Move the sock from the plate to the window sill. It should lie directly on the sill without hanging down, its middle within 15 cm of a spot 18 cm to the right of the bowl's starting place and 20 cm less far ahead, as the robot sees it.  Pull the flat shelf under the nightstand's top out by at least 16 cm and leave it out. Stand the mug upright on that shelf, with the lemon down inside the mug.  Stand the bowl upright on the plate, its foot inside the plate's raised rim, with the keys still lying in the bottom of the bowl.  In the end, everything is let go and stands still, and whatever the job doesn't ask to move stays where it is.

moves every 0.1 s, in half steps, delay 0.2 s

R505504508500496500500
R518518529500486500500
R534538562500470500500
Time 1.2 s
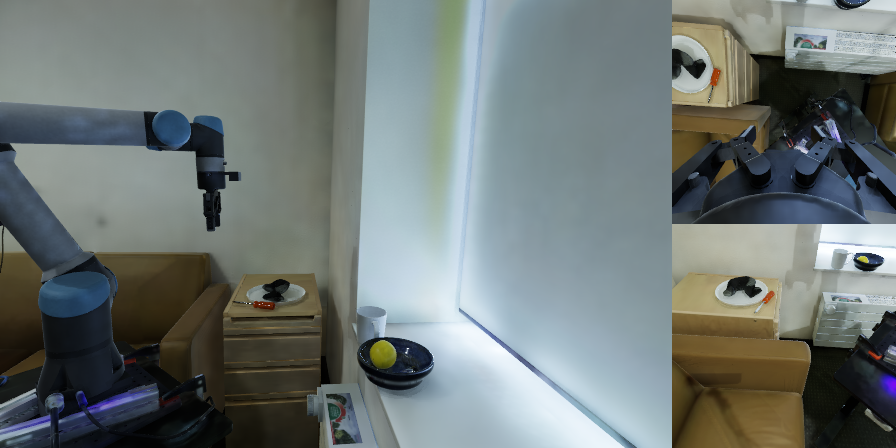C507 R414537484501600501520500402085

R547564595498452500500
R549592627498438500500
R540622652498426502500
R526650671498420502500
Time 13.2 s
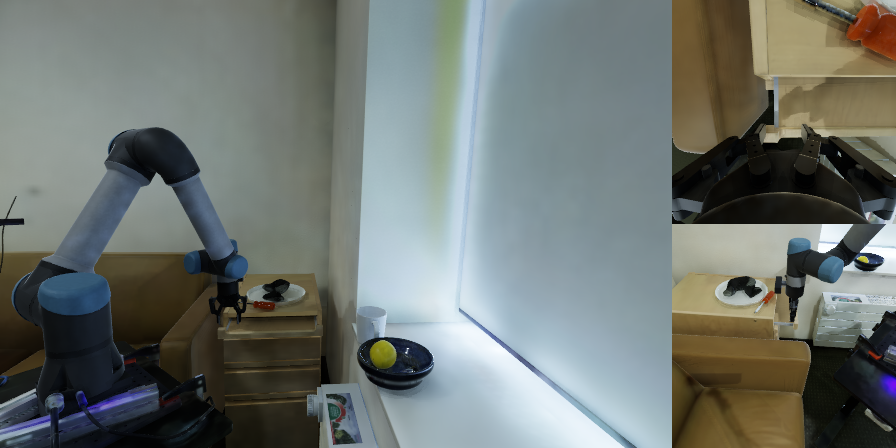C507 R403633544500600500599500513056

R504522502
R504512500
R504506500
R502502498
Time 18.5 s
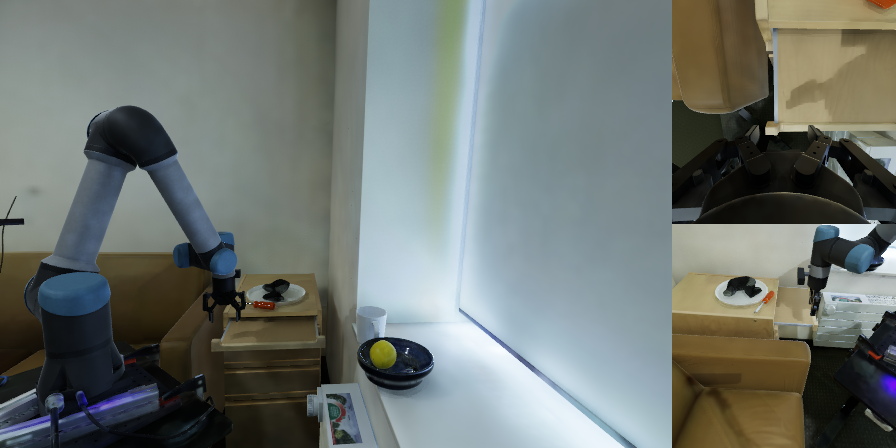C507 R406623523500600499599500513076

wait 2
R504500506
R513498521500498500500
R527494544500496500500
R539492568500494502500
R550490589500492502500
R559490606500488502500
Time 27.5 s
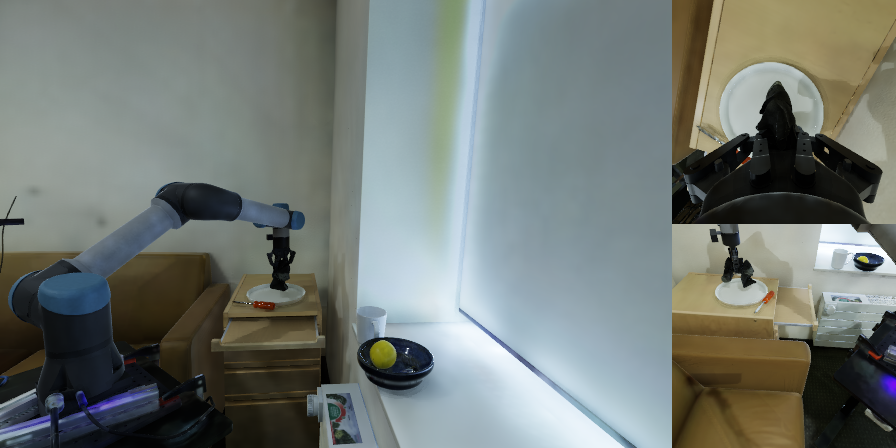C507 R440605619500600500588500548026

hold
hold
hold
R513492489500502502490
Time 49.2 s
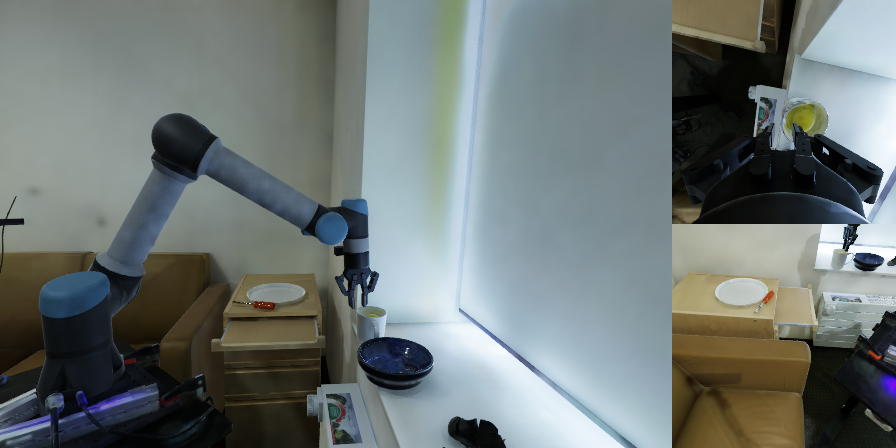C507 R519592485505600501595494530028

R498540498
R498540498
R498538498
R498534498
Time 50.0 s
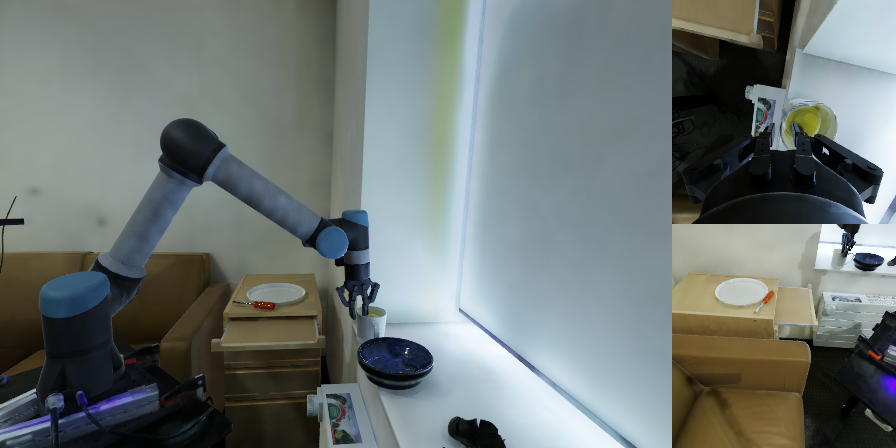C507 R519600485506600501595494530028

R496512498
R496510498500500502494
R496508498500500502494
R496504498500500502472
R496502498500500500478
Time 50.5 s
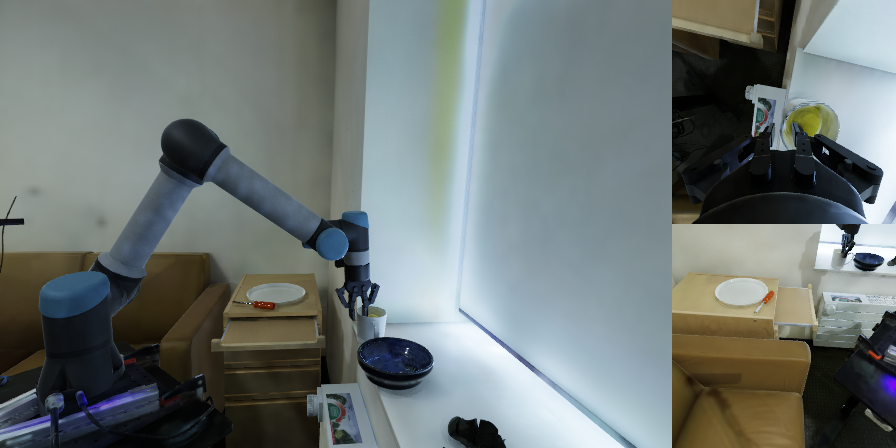C507 R519601485505600501595495530025

R498498500500500500478
R500496500500500500493
R498488498500500502494
R496482498500500500494
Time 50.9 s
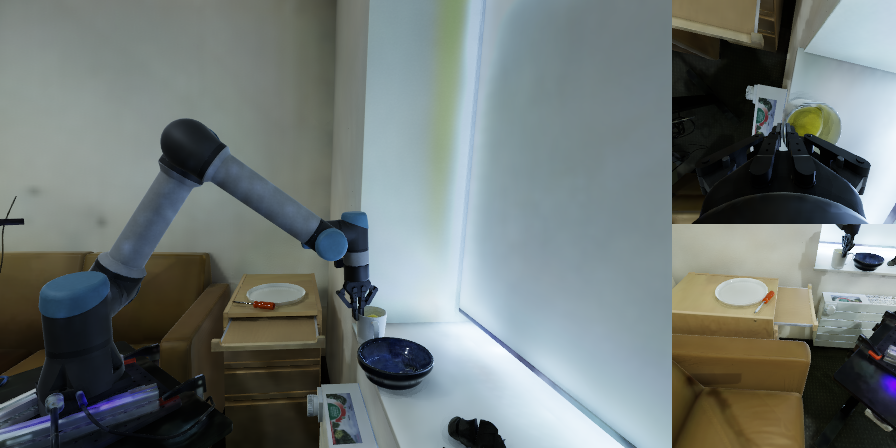C507 R519601485505600501595495530006

R488476497
R484476495
R478478494
R478478494
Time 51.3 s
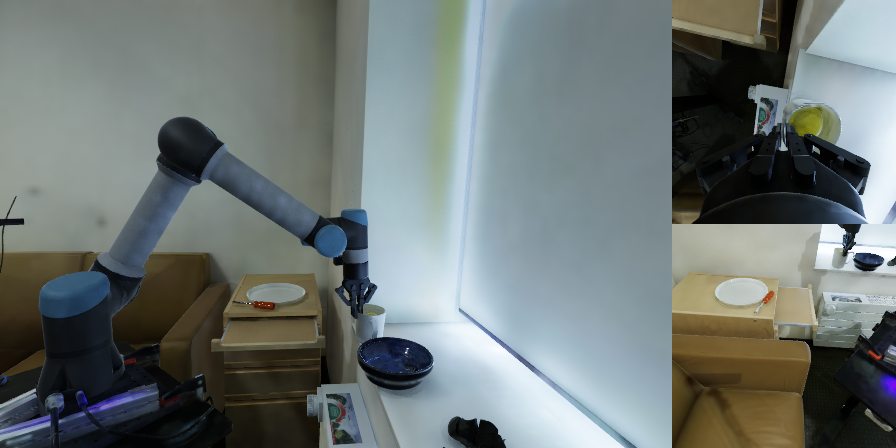C507 R517599485504600501595495530006

R475478492
R475478492
R473478492
R473478492
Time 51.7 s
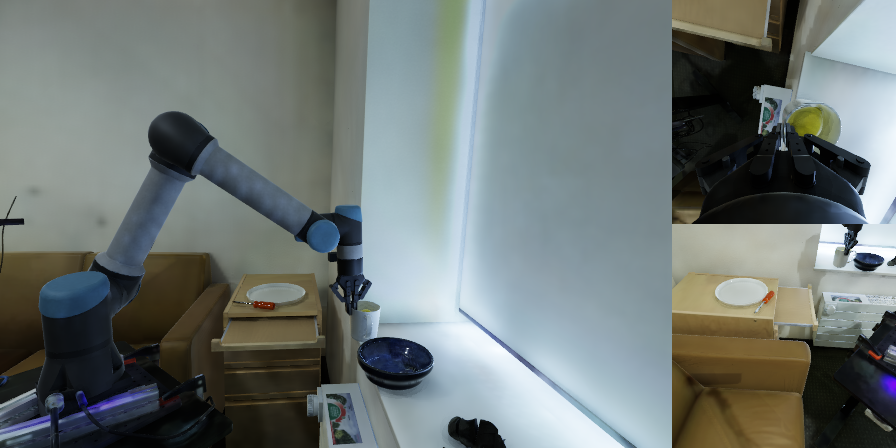C507 R513596483504600501595495530006

R483484493
R494490496
R500496500
R500496500
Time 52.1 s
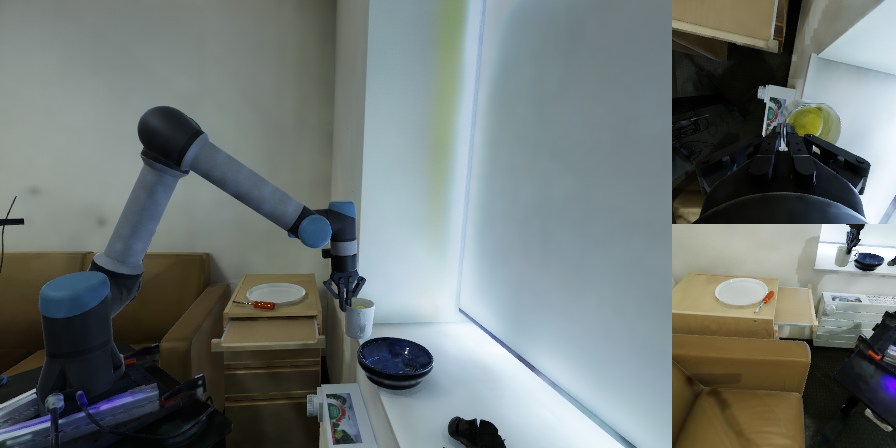C507 R509593482504600501595495530006

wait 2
R487504519500496500494
R449518570500484500494
R389536636500470500494
R326552686500456500494
R273562704500448500494
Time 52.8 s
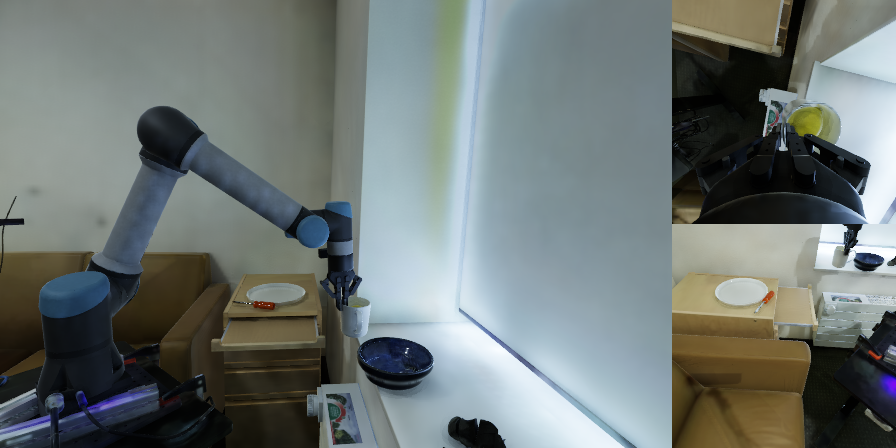C507 R504595489505600502594495535006

R341542633500464500494
R323540616500464500494
R303542606500460500494
R322538592500464502494
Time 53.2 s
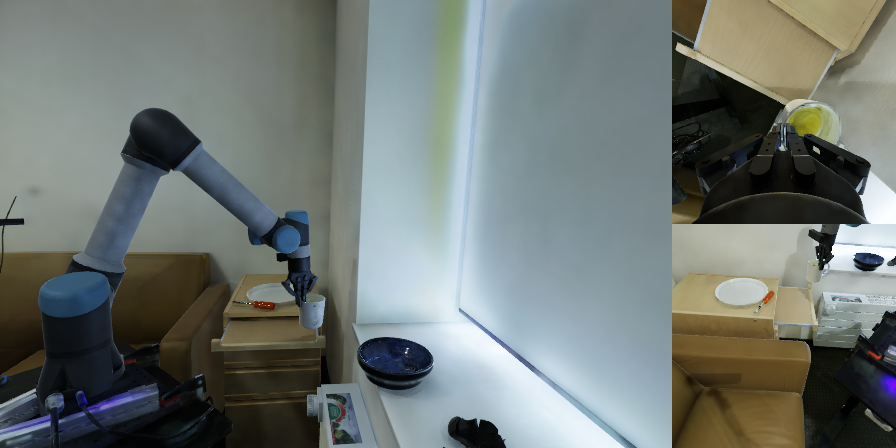C507 R472604519504600503581495558006

R342532565500468500494
R363524545500474500494
R357526544500474500494
R435510518500488500494
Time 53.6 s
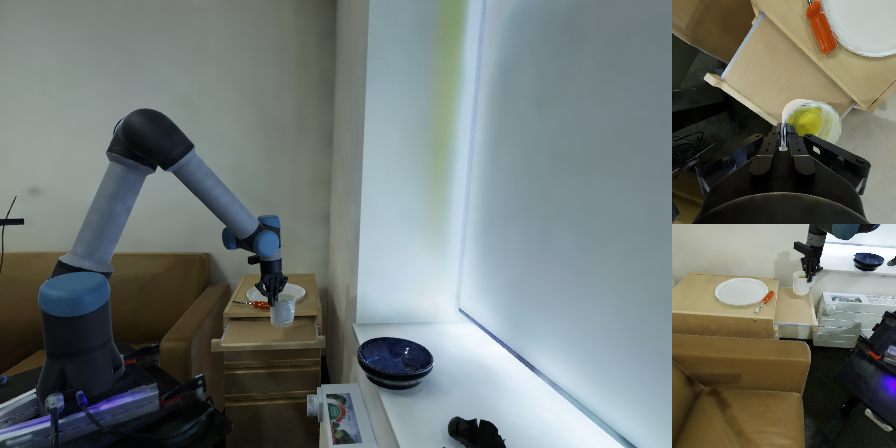C507 R441610533503600503567496574006

R484504505
hold
hold
hold
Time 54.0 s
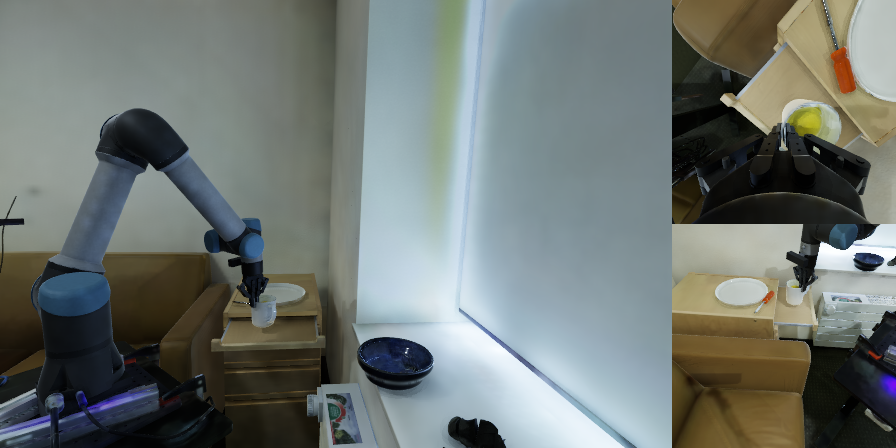C507 R429612537503600503561496579006

R498512500
R500522500
R498530500
R498532500
R498530498
R498528498
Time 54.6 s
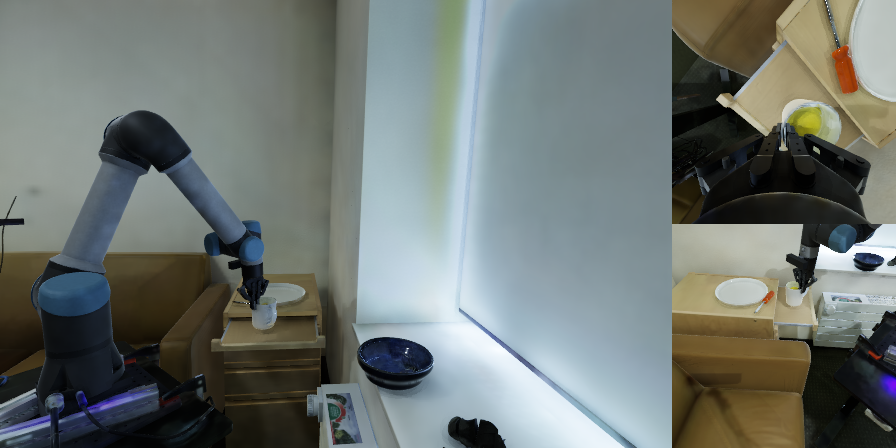C507 R429615537503600504561495579006

R498518496
R498512496
R498506496
R498506498
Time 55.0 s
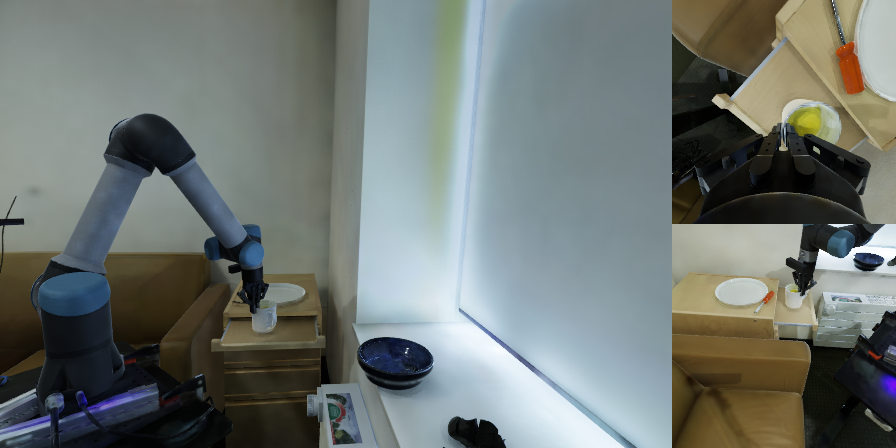C507 R429618537503600504561495579006

R498506498498500502514
R500504498498500500508
R500502500500500500526
R500500500500500500517
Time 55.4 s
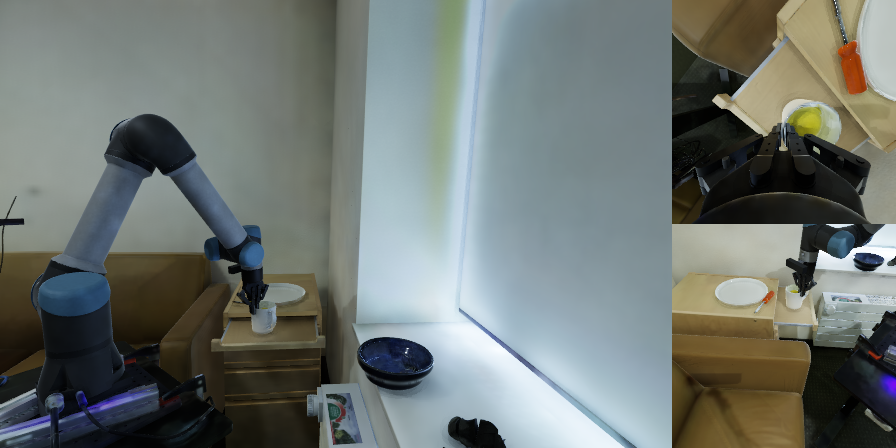C507 R428619537503600503561496579011

R498496500500500502516
R498490498500500500505
R500480500
R502472500
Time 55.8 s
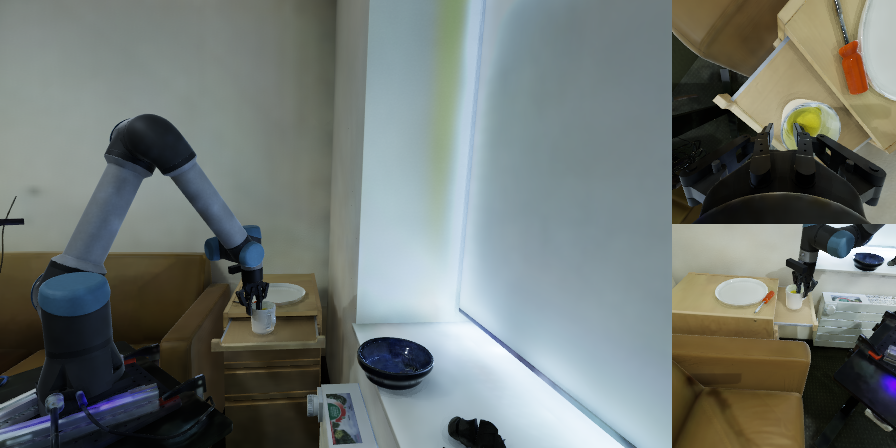C507 R428619537502600503561496579032

R500470500
R500468502
R502468502
R502466502
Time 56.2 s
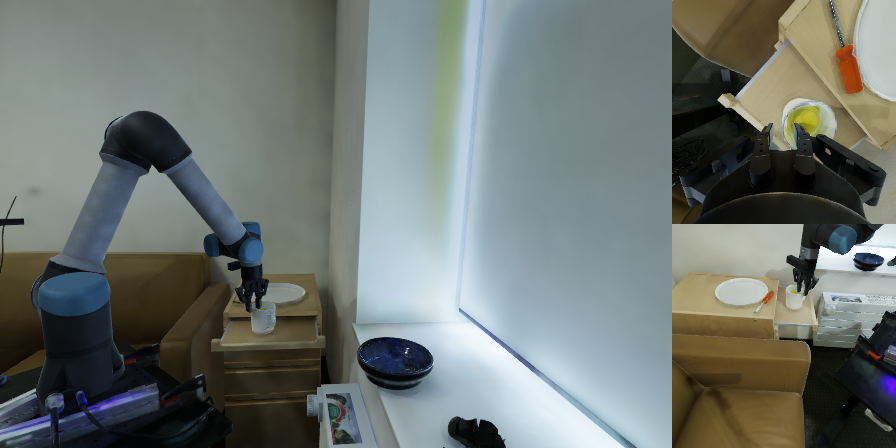C507 R428615536502600503561496579032

R502468502
R502466502
R502476502
R502484502
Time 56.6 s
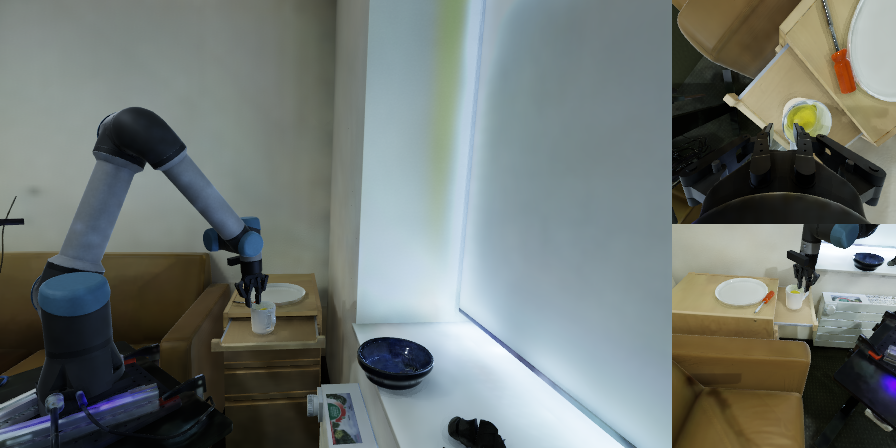C507 R428611536502600503561496579032

R502494502
R502494502
R502494502
R502496502
hold
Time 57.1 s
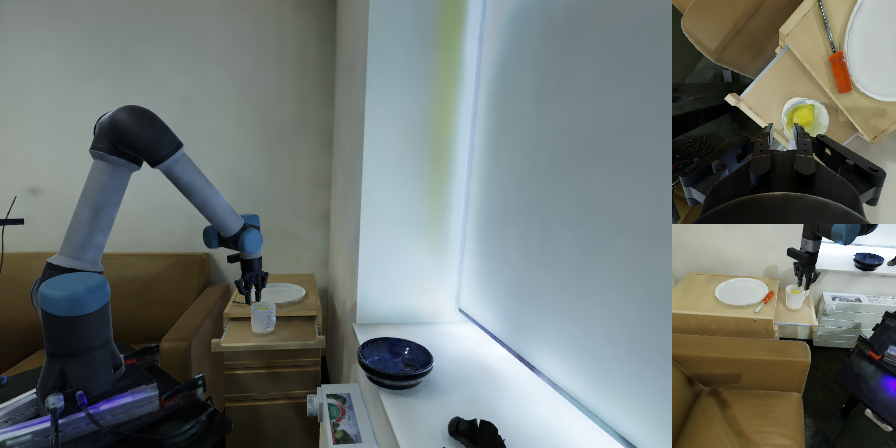C507 R428609536503600503561496579032

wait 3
R512498497
R543496483502504500500
R590496462504510500500
R636494437508516499500
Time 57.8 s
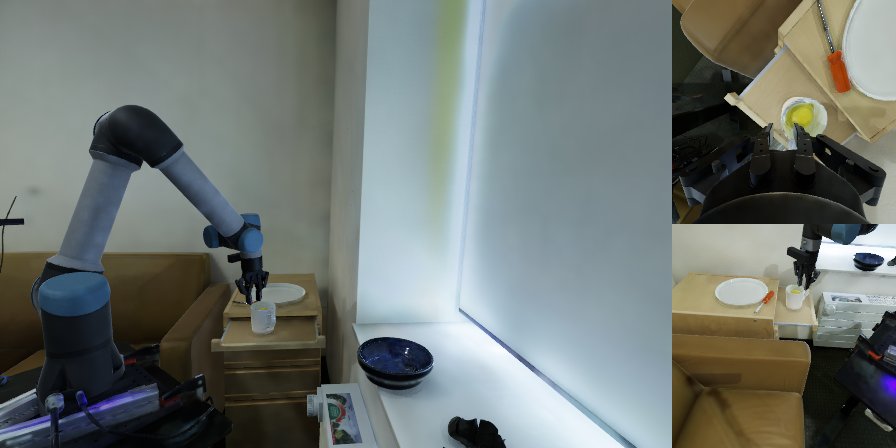C507 R429608536503600504561495579032

R670492408510518497500
R694492377510522497500
R706494344510524495500
R708494314510526493500
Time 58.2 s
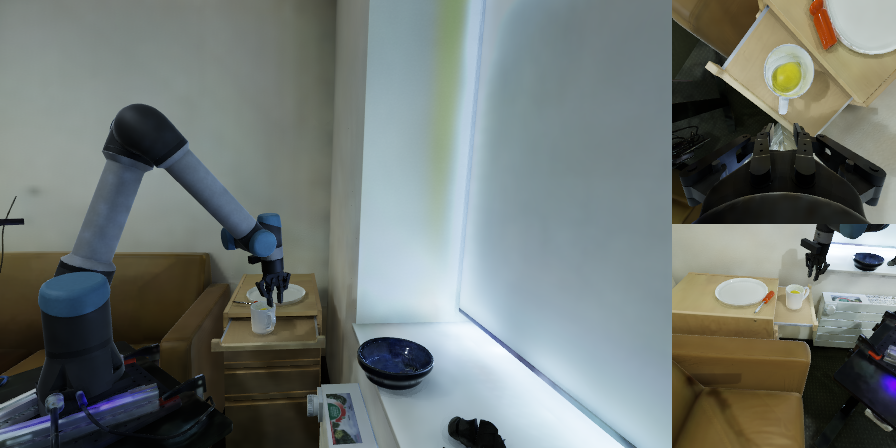C507 R454606524505600508568491573032

R698494286509526489500
R681492267509526489500
R654492259507524487500
R624494261505522490500
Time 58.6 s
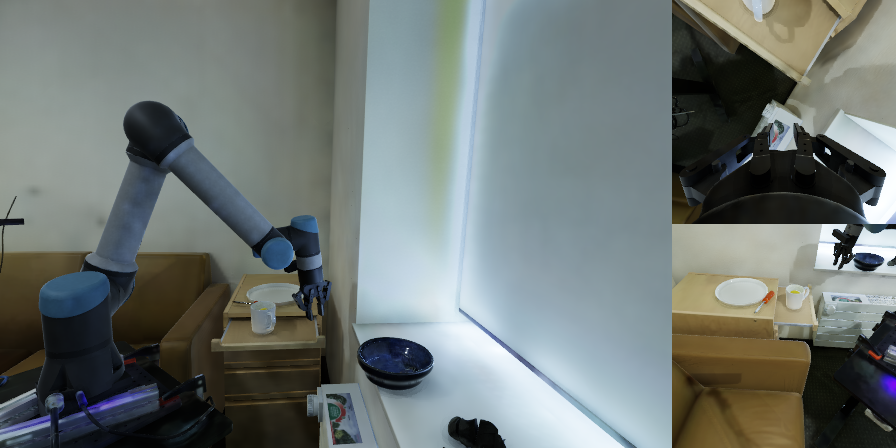C507 R491604490512598513578483560032

R593496277503520490500
R567496307501518492500
R544498351501514492500
R524502406500508496500
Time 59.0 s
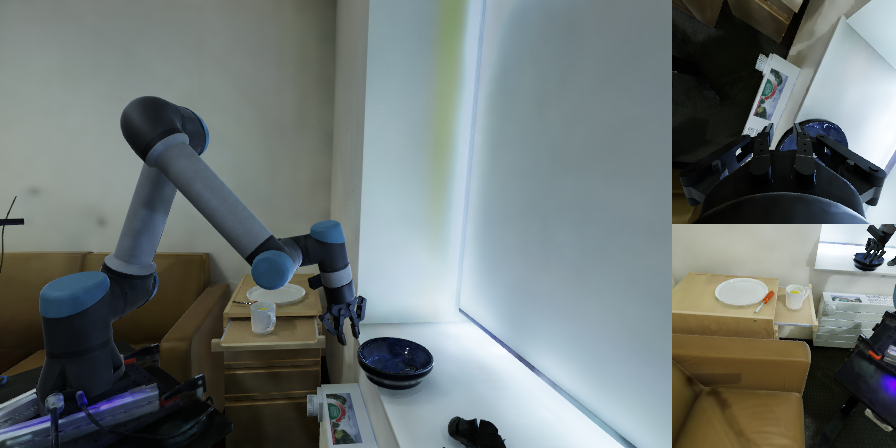C507 R512601448521597514584475548032

R509506457
R501508490
R498508500
R498510500
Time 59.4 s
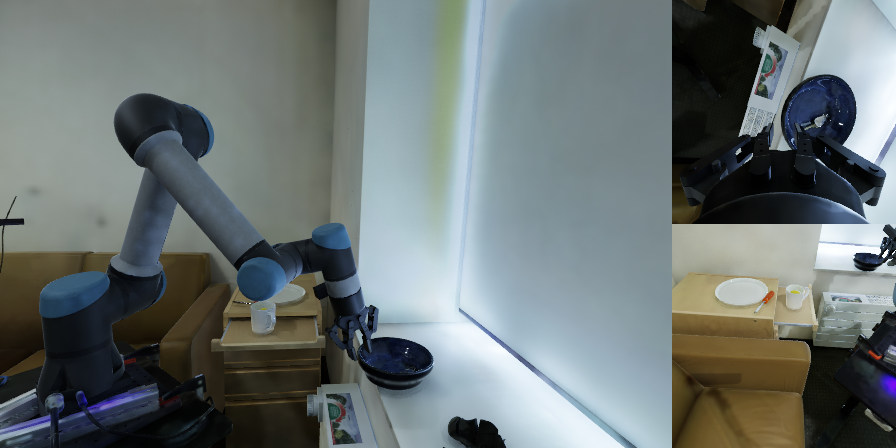C507 R517600432525596512585472544032

R498510500
R498506500
hold
hold
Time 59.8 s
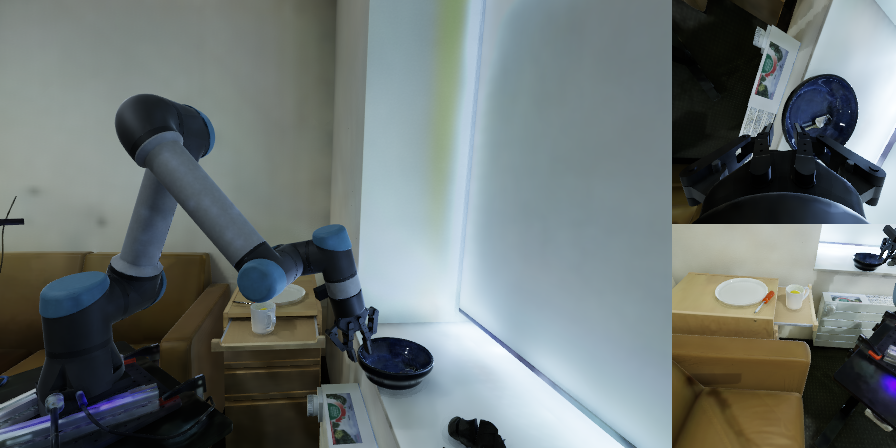C507 R517601432524596513585473544032

R502510502
R504518504
R506526504
R506524504
R506526504
R508526505
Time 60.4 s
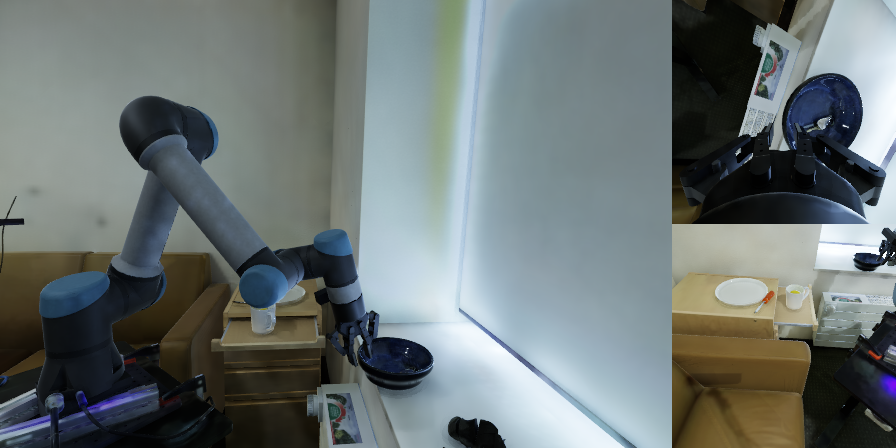C507 R517604432524596513586473544032

R508526505
R508522505
R504514504
R504510504
